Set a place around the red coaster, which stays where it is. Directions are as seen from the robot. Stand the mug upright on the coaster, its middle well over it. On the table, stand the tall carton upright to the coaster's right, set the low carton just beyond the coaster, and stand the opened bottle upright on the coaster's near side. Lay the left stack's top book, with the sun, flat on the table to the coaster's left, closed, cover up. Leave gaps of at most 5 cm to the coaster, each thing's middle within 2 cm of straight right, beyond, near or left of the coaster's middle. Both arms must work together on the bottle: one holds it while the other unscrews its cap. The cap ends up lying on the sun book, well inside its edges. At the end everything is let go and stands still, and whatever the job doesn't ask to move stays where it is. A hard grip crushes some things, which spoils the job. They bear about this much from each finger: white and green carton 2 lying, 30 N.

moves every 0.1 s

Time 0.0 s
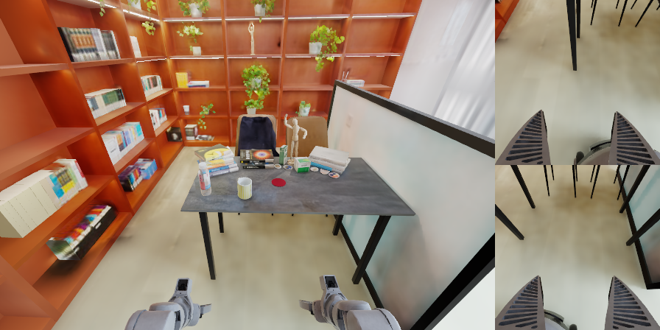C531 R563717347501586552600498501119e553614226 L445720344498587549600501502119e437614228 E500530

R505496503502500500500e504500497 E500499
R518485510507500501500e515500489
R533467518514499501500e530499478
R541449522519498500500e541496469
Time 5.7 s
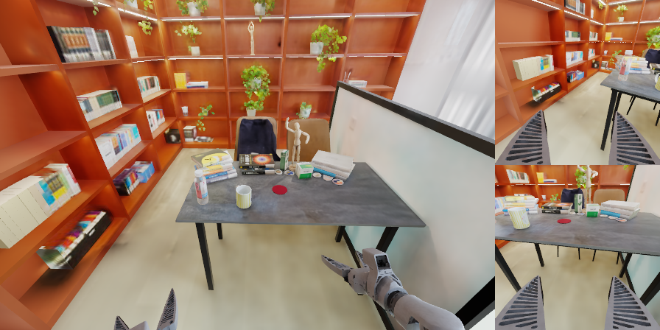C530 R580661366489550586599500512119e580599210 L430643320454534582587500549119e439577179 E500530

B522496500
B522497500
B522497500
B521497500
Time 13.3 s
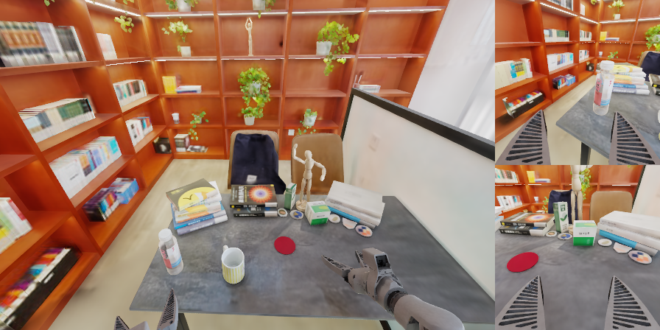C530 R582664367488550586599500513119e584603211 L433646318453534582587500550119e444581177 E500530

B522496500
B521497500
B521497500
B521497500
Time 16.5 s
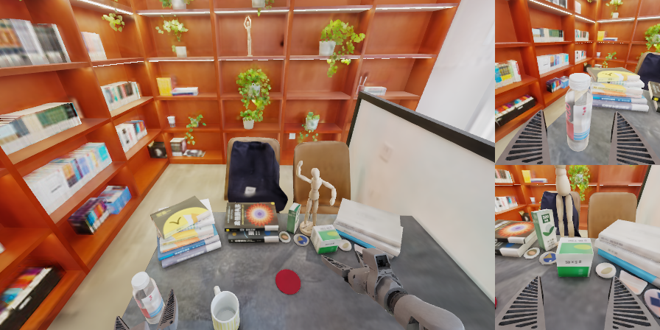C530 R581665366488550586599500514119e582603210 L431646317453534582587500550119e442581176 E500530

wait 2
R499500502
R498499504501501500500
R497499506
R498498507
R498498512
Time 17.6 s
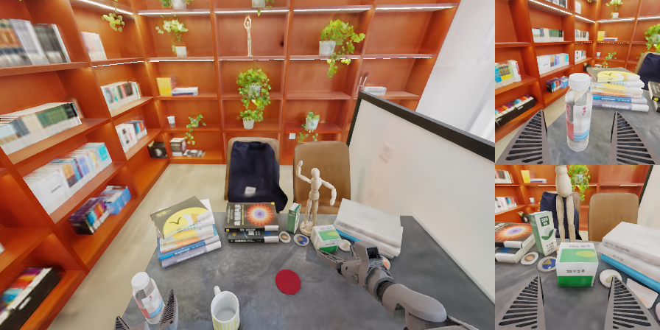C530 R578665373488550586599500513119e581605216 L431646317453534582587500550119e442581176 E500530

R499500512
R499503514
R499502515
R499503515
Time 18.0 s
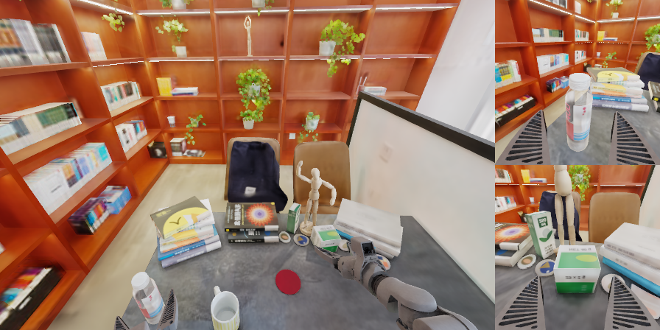C530 R578666378488550586599500513119e581607221 L431646317453534582587500550119e442581176 E500530

R499505515
R499505516
R498502514
R498500511
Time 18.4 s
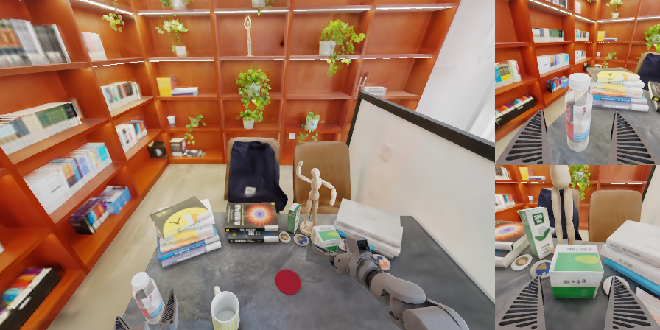C530 R577669382489551585599500513119e580608226 L431646317453534582587500550119e442581176 E500530

R498499508
R499498506501500500495
R499497504501500500495
R498497503501500500493
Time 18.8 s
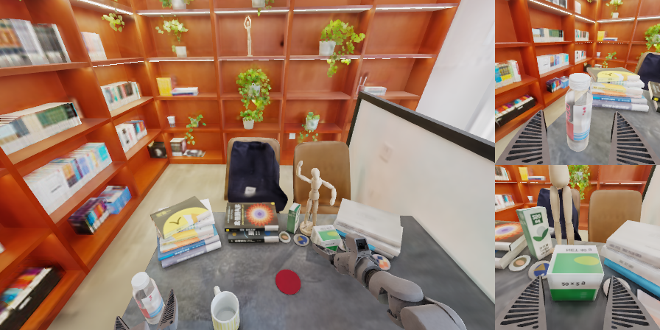C530 R578670383489551586599499513114e580608227 L431646317453534582587500550119e442581176 E500530

R498497503501500500493
R498497503501500500493
R499497503501500500493
R499498502501500500493
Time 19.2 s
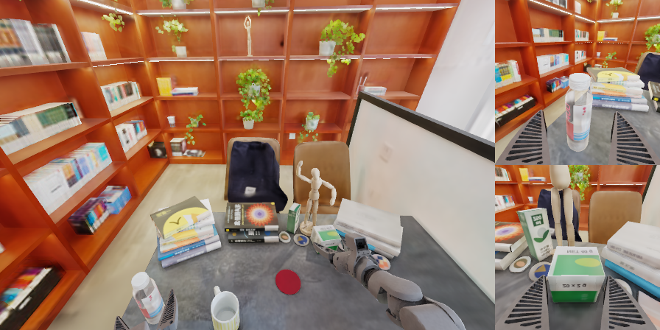C530 R577669383489550586599499513101e580608227 L431646317453534582587500550119e442581176 E500530

R500499501500500500493
R500500500500500500493
R500501500500500500493
R500500500500500500494
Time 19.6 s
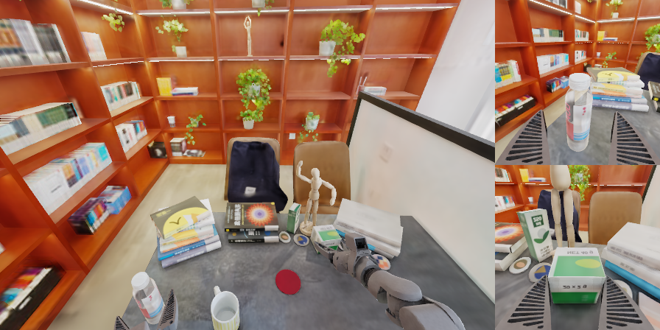C530 R577669384489550586599499513094e580608227 L431646317453534582587500550119e442581176 E500530

hold
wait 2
R500499499500500500507
R500498499
R500496499
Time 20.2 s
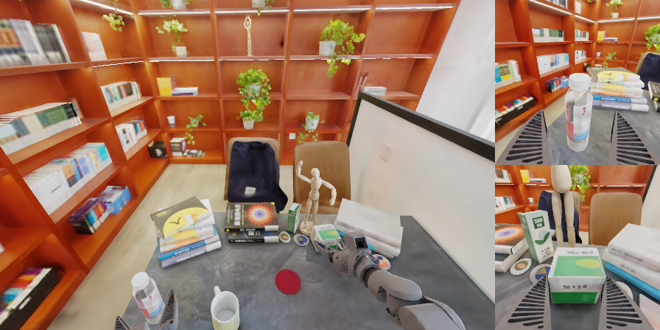C530 R577668384489549586599499513094e580608227 L431646317453534582587500550119e442581176 E500530

R501494499
R501494498
R499495497
R495494497
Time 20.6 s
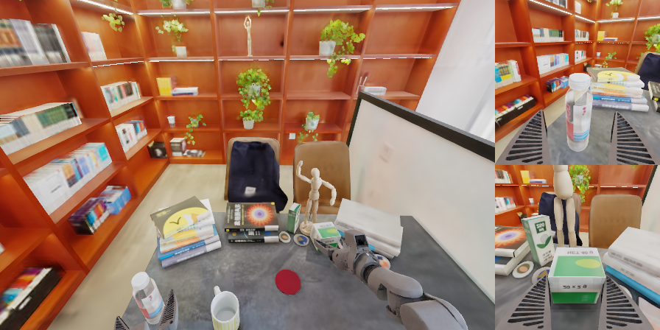C530 R576665384489549586599499513094e580608227 L431646317453534582587500550119e442581176 E500530

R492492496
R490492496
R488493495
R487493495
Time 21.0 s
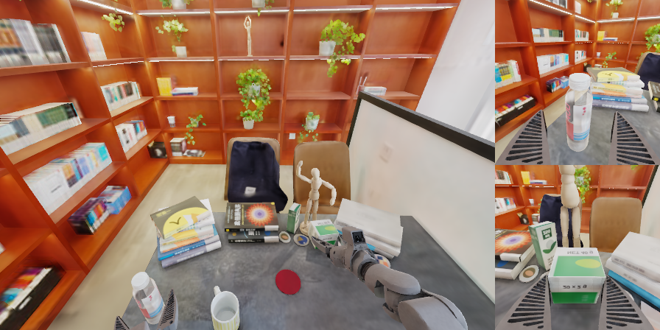C530 R572660384489549586599499513092e579608226 L431646317453534582587500550119e442581176 E500530

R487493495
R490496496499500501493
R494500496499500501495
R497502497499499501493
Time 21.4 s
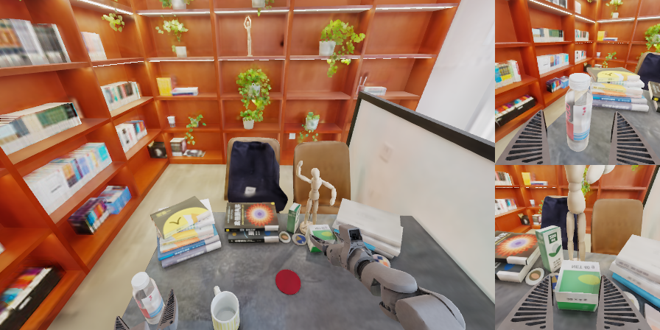C530 R569658383489549586599499513083e578608225 L431646317453534582587500550119e442581176 E500530

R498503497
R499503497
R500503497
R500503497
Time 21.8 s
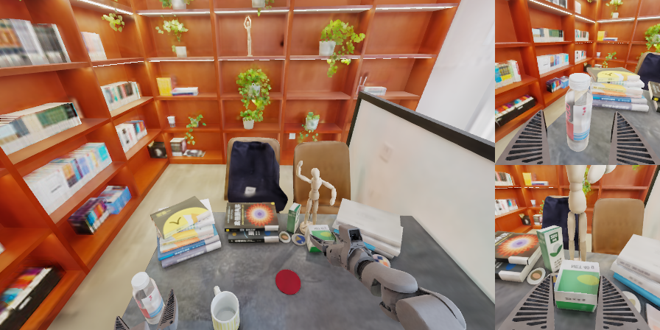C530 R569658383488549586599500513080e578608225 L431646317453534582587500550119e442581176 E500530

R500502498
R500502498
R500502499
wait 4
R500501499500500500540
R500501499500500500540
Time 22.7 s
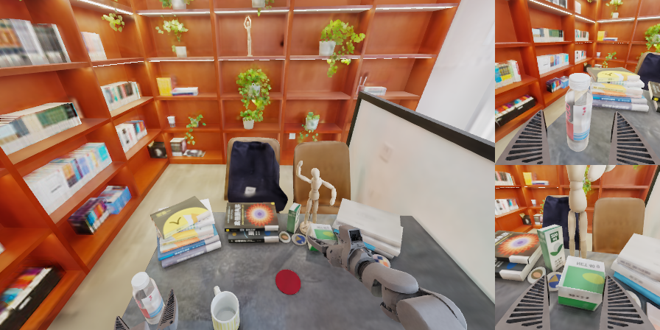C530 R569659382488550586599500514107e578608225 L431646317453534582587500550119e442581176 E500530

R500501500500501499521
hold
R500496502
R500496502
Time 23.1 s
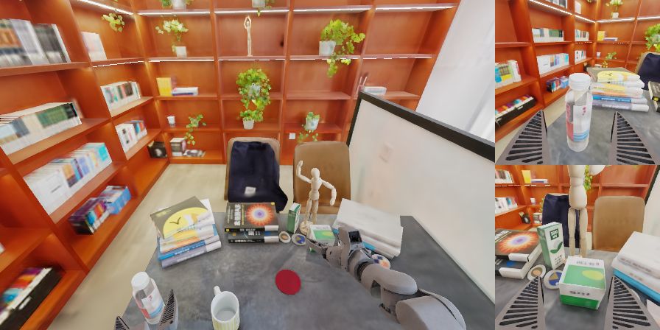C530 R569660382489550586599500513118e578608225 L431646317453534582587500550119e442581176 E500530

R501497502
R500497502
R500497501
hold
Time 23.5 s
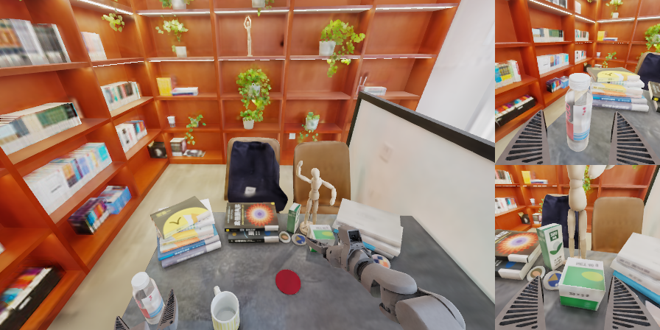C530 R569659382489550586599499513118e578608224 L431646317453534582587500550119e442581176 E500530

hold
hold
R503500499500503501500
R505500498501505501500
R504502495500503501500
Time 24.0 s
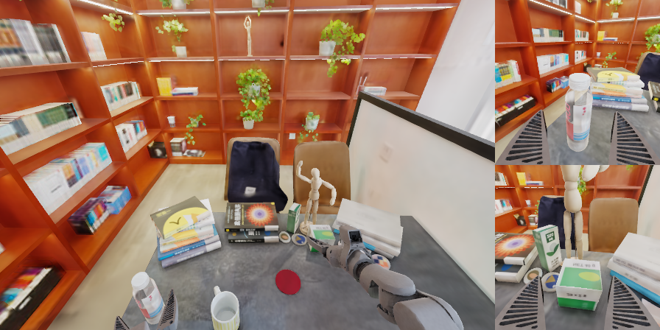C530 R570659382492549587600500509118e576608224 L431646317453534582587500550119e442581176 E500530

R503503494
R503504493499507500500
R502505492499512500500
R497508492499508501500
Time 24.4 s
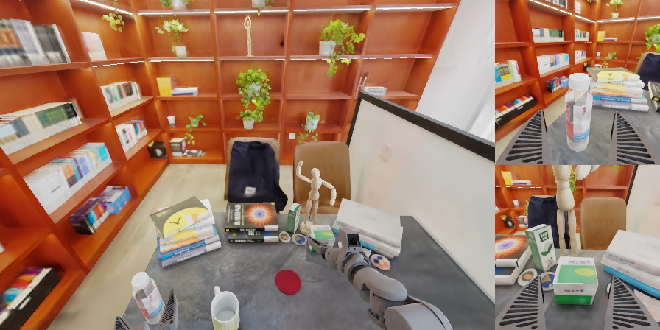C530 R572659380501549587600499499118e571609222 L431646317453534582587500550119e442581176 E500530

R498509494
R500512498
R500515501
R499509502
